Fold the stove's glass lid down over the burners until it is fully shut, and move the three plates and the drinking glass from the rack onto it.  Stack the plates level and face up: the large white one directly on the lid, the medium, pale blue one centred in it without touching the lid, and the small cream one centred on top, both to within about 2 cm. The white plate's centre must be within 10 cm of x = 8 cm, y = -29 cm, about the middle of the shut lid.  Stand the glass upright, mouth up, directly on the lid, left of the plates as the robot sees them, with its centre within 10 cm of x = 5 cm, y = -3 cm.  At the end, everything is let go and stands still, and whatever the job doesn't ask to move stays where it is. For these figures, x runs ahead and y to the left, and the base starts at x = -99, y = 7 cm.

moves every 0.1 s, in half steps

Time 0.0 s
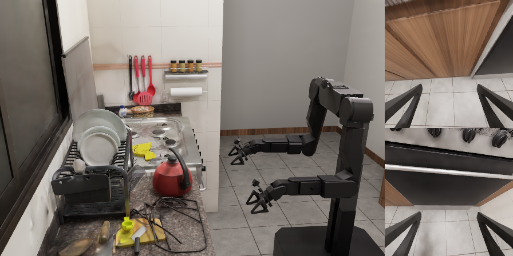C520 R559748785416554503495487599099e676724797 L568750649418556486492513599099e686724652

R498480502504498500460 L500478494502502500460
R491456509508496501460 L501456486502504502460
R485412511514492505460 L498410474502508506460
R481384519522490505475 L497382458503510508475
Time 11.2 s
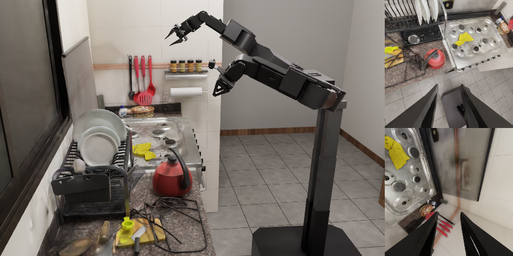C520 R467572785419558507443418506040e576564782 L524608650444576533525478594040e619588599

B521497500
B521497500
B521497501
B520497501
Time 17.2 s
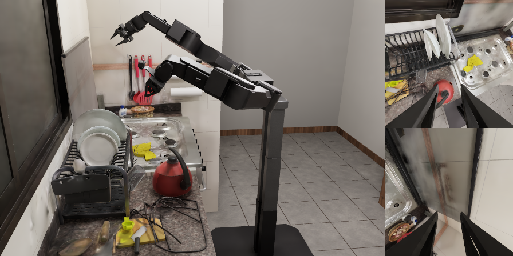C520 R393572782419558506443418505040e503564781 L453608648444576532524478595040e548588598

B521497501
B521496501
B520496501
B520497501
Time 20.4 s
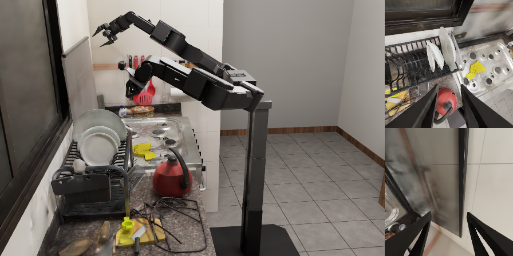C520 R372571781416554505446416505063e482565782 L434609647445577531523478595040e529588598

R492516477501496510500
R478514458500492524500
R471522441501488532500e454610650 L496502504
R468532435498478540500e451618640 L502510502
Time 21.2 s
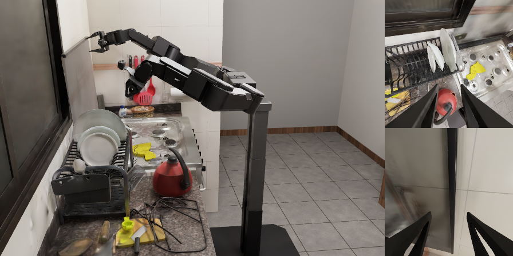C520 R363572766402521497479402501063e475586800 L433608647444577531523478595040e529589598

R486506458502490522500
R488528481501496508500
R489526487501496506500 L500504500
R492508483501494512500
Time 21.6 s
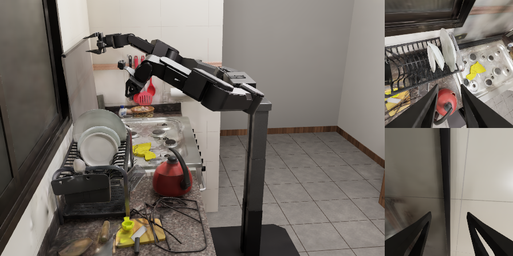C520 R361572761401510493490401501063e473589799 L433608647444577531523478595040e529589598

R494510481501496510500
R492520483501498506500
R492518483501496508500
R492516477501494508500
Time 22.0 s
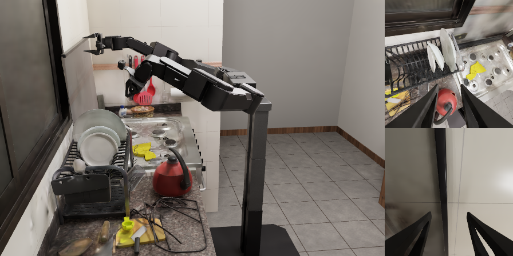C520 R359572760400503492497400501063e472591799 L433608647444577531523478595040e529589598

R492518475501496506500
R494516481
R497514486
R498512496
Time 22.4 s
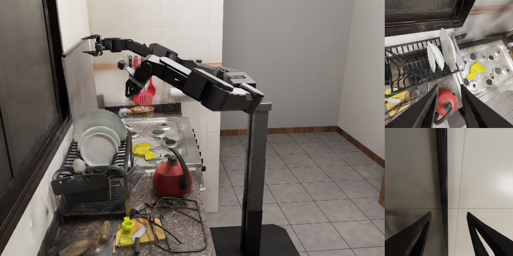C520 R359572756401501490499400501063e471592798 L433608647444577531523478595040e529589598

R498512502
R498512502
R498512502
R498512502
R498510502
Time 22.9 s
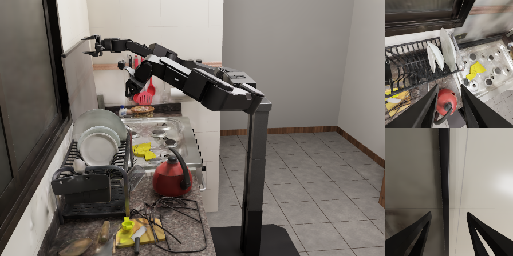C520 R358573756401501490499400501063e471593798 L433608647444577531523478595040e529589598

R500506502
R500504502
hold
R500504504
R500504502
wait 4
R488504499
R476506498
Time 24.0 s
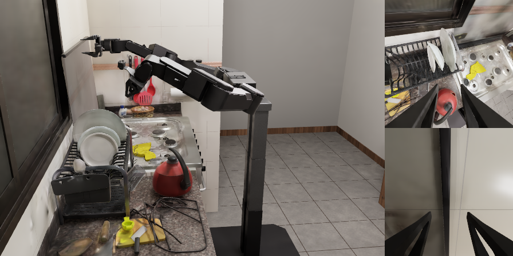C520 R357574756401500489499400501063e471593797 L433608647444577531523478595040e529589598

R472510501500502500500
R476502496
R480498496
R482496500
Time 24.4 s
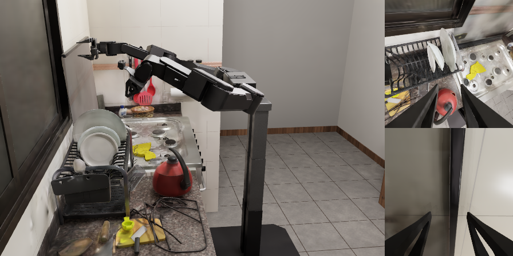C520 R352578756401501489499400500063e470592790 L433608647444577531523478595040e529589598

R486496499
R492486499
R498480500500502502460
R502476500500502502460
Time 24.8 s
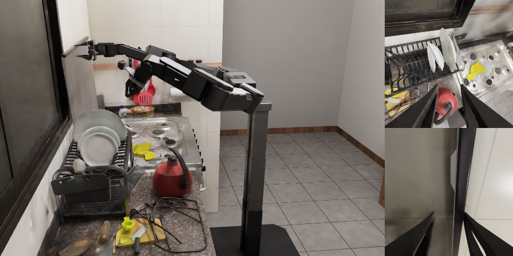C520 R350578756401501490499400501039e469591786 L433608647444577531523478595040e529589598

R504480498500500502460
R502496498502500500471
R502498496500500500485
R502496496500500500485
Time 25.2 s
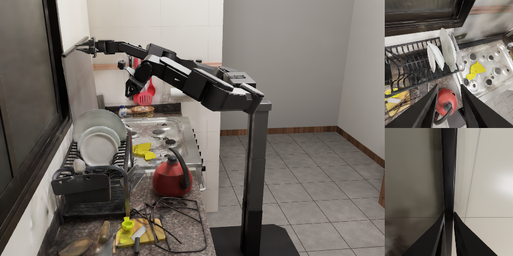C520 R350575756401500490500400501016e470590786 L433608647444577531523478595040e529589598

R500498498500500500485
R510496497500500502490
R516498498500500504490
R525496494499496506490
R527496493499494506490
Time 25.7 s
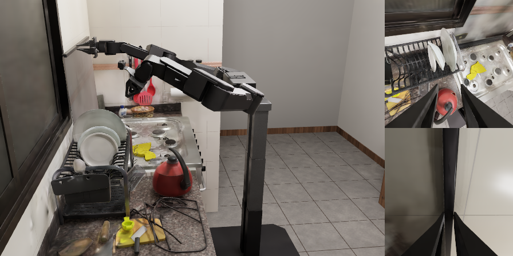C520 R352575756400498492502400499016e469592790 L434608646444577531522478595040e529589598

R533496489499494506490
R537496490499494508490
R543496490499492508490
R545498490499492508490
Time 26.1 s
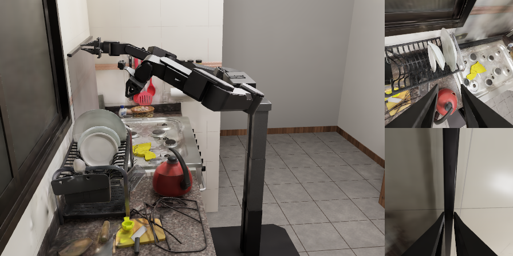C520 R358574757400494492506400500016e470596799 L434608646444577531522478595040e529589598

R553498491499494510490
R561500492499494512490
R569502493499492514490
R573504493499492514490
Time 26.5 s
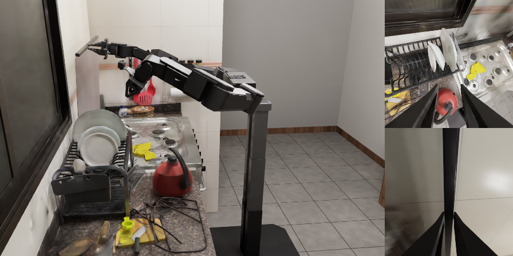C520 R367574758401486493514401500016e472602809 L434608646444577531522478595040e529589598

R581506494499492514490
R587508495500492516490
R565508490501492512490
R565512490501492512490e514542540
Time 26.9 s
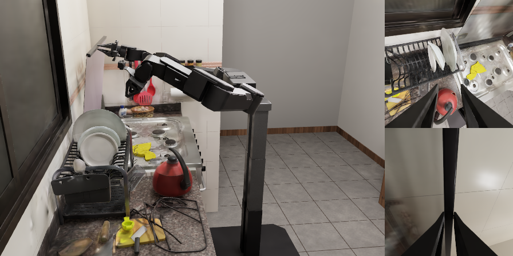C520 R379575759403478492522402501016e475608819 L434608646444577531522478595040e529589598

R575516493499496514490e516548542
R579518492499494514490
R581516494501492514490
R585520494501494514490
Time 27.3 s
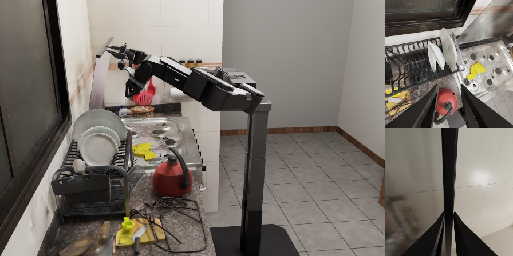C520 R390577760405470493530405503016e478614825 L434608646444577531522478595040e529589598

R587524495501494514490
R587526495500492516490
R589528495500492516490
R585530494503494514490
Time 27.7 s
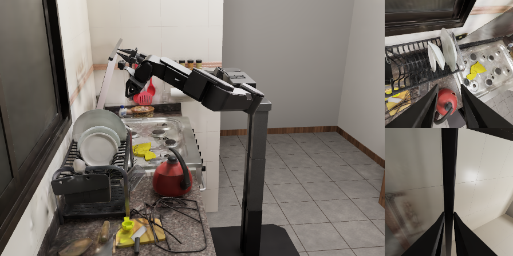C520 R404580762409460493540408504016e483620832 L434608646444577531522478595040e529589598

R585532494501494514490
R587534495500494516490e527546531
R585536496503494514490e527544529
R583538496501494514490
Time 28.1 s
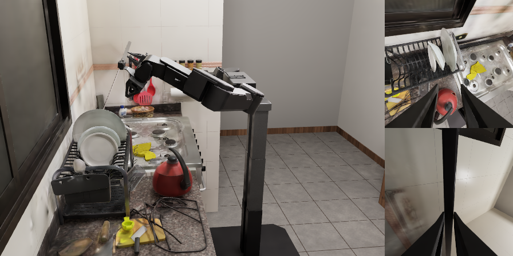C520 R417584763413450494550413505016e487627837 L434608646444577531522478595040e529589598

R585542496501494514490
R581542496501494512490
R579546496503494512490
R581548496503494514490
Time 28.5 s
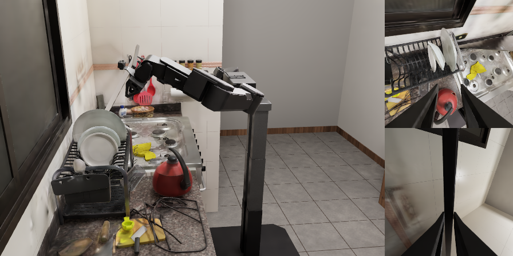C520 R429591764419441495559419505016e491632841 L434608646444577531522478595040e529589598

R577548498503494512490
R575550497501494510490
R575554497501494512490
R571554497501494510490
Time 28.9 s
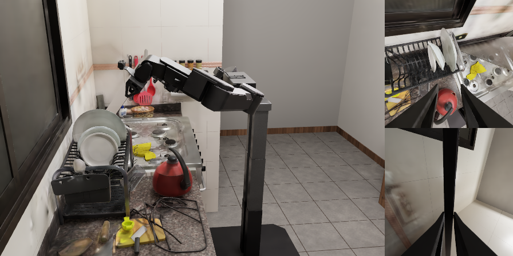C520 R442598765426433495567426506016e496638844 L434608646444577531523478595040e529589598

R566556498501494510490
R564556498501494510490e529544513
R559554498503496508490e529544511
R541538496
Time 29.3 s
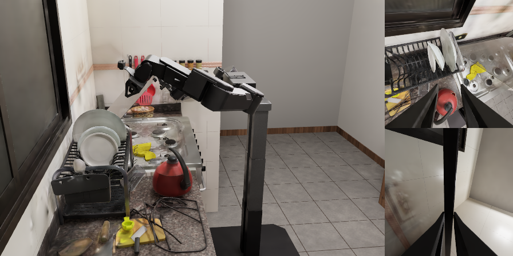C520 R452606766433426495574432506016e501644846 L433608647444577531523478595040e529589598

R530532497502496500490
R530532499502496504490
R532534499
R524528498502498500490
